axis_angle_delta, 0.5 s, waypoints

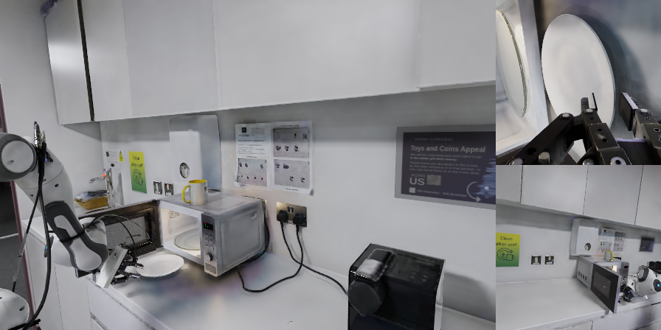R 489 178 32, 81 -8 -58, -57 8 -81, 30. Camera -82 -803 580, 79 59 -14, 60 -80 -4

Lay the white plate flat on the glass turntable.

position: 1.8 -0.1 -0.7; rotation: -0.99 -0.07 0.12 1.1; gripper: 3.0
